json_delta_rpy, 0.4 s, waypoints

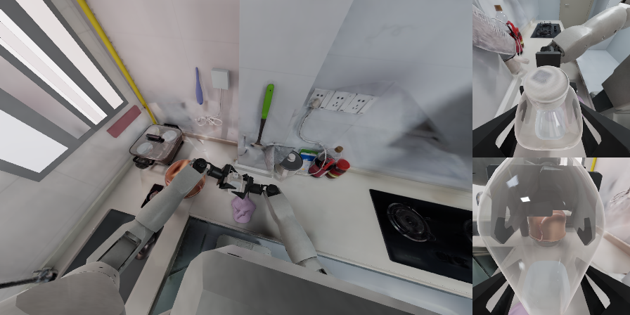R 423 152 362, -2 100 -8, 100 2 0, 89. L 421 148 424, 1 -90 -43, -100 -1 1, 79. Base. Head 14 57. Camera 143 75 1102, 53 14 -84, 25 -97 0

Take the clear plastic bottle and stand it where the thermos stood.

{"right": {"position": {"x": -0.4, "y": -0.5, "z": -2.9}, "rotation": {"roll": -0.2, "pitch": 0.2, "yaw": 0.0}, "grip": 1.00}, "left": {"position": {"x": 1.5, "y": -1.7, "z": 5.7}, "rotation": {"roll": -1.1, "pitch": -0.5, "yaw": -0.2}, "grip": 0.44}, "head": {"pan": -0.1, "tilt": -0.1}}
